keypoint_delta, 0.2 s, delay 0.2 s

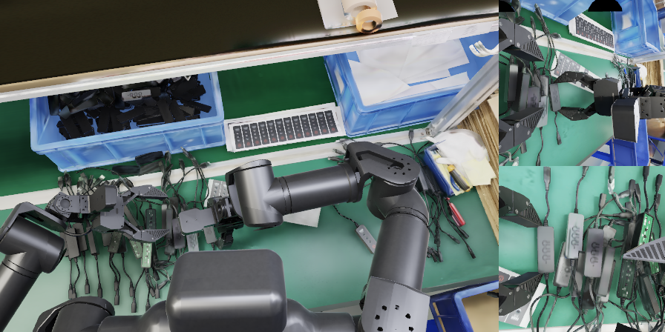R -85 1142 217, -26 97 -4, -27 -3 96, 76. L -200 1053 232, 78 62 13, 12 5 -99, 78. Camera 1151, 0 95 32, 100 0 0

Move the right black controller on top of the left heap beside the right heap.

R529495489499500507503500495 L500500500500500504500500495
